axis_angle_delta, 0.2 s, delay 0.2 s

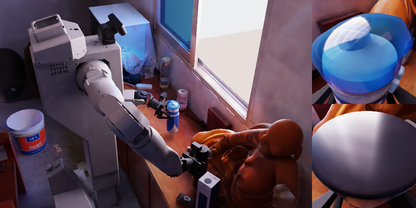R 377 -468 195, 81 33 -48, 37 -93 0, 64. L 436 -33 163, 61 -75 -26, -77 -64 0, 70. Camera -228 -1433 1293, 31 77 -56, 93 -37 0

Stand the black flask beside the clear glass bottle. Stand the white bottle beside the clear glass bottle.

right position: -1.4 3.4 -0.1; rotation: 0.16 -0.05 0.99 1.3; gripper: 5.8
left position: 0.4 3.4 0.1; rotation: -0.04 -0.04 1.00 3.6; gripper: 6.2
